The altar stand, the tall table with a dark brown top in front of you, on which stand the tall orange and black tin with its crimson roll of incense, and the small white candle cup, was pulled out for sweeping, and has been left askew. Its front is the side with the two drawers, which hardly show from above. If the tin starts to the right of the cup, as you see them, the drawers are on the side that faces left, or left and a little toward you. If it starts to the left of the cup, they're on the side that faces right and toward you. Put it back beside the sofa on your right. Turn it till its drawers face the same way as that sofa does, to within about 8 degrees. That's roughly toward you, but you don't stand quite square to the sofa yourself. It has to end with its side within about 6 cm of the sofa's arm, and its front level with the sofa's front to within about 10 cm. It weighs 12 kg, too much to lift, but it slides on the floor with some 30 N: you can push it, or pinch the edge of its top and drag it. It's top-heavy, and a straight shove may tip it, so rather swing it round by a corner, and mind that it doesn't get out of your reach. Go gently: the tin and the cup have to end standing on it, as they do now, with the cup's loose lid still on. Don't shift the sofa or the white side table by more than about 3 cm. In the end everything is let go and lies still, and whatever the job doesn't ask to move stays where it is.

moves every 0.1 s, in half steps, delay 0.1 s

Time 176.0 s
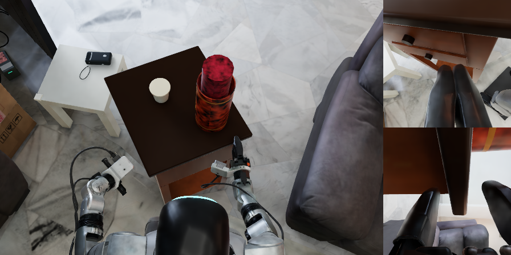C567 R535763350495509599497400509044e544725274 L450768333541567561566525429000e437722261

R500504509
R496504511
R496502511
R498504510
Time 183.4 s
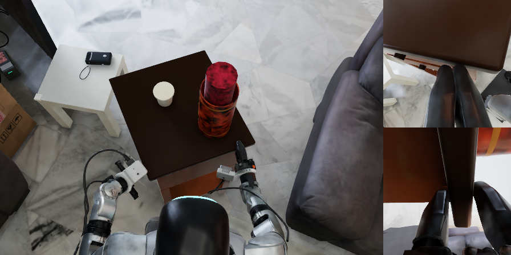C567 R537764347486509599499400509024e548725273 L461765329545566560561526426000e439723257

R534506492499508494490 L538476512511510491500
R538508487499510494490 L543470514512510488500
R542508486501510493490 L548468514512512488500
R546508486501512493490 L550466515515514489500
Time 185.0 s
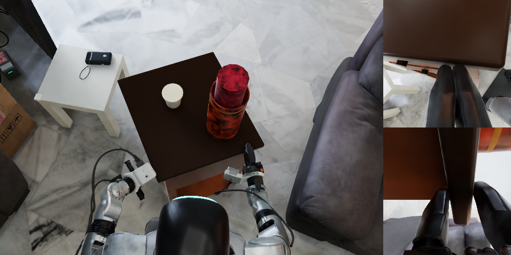C567 R545764345492510599497400509024e551725270 L468764328549565558553530421000e440723257

R530506489501510497490 L528478509510508493500
R525506491501510497490 L525482507508506494500
R521506493499508498490 L519486505507504495500
R517506495499508498490 L517490503505504496500
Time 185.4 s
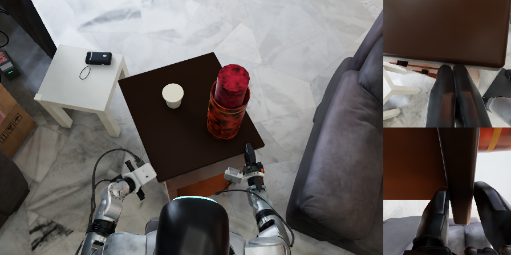C567 R545764345492509599498400509024e551725270 L468764328549565558553530421000e440723257

R517506495499508498490 L517488503505504496500
R515504495499506498490 L512492503505504496500
R512504497 L510494502503502497500
R507504497500504500490 L507496501
R505504498 L504498500502500499500
R504504498 L502500499
R502504499 L499500498500498500500
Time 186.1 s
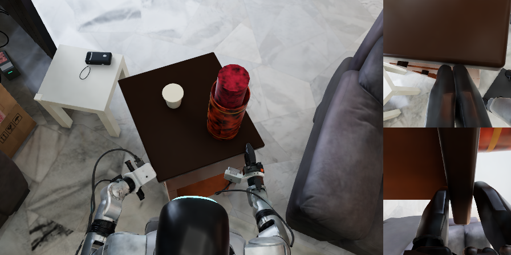C567 R545764345493509599498400509024e551725270 L468764328549565558552531421000e440723257

R500504500500502500490 L497504497
R496502502 L494506496496498502500
R495502502499500503490 L493508494
R493502503 L492510492495496502500
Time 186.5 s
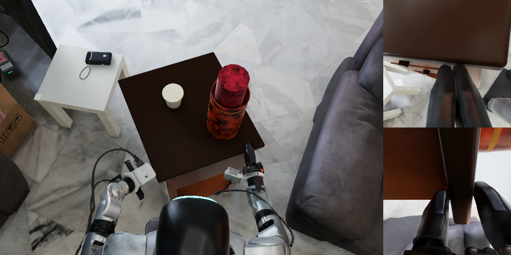C567 R545764345493509599497400509024e551725270 L468764328549565558553531421000e440723257

R491502504 L490510493
R489500505 L490510493
R489500505499498503490 L490508493496498502500
R489500505 L495506493
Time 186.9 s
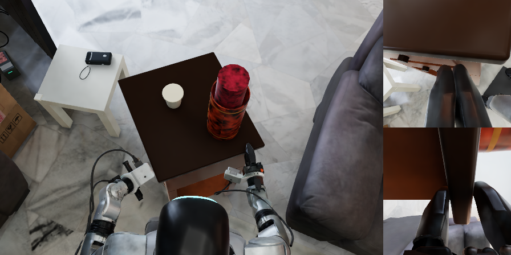C567 R545764345493509599497400508024e551725270 L466765328547566558554530421000e439723257

R487500506 L498506495
R487500506 L500504496
R487500506 L500504496
R489500505 L500504496
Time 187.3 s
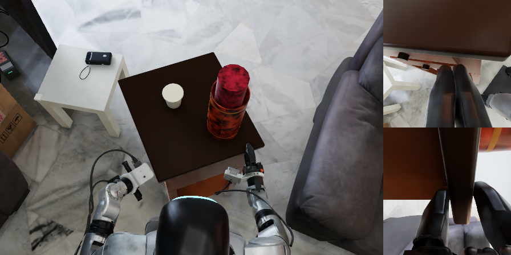C567 R545764345493509599497400508024e551725270 L466765328547567558554530421000e439723257

R487500506 L500504496
R487500506 L500504496
R487500506 L501502497
R487500506
R487500506
R487500506
R487500506
R489500505
R495500502499500503490 L508500499501502502500
R500500500499502503490 L512500497501504502500
R506500499499504503490 L518494501504506500500
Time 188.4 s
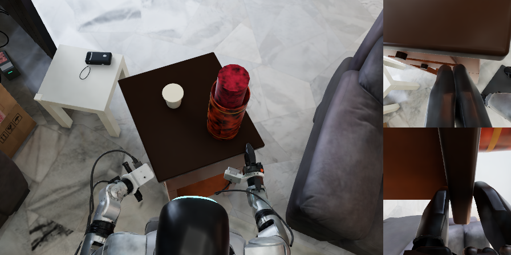C567 R545764345493509599497400509024e551725270 L466766327547568557554529421000e439723257

R512502497500506500490 L520488506507506497500
R519502494500508500490 L524482509508506494500
R526504491499508498490 L525478513510508493500
R535506489499510498490 L528474514510508493500
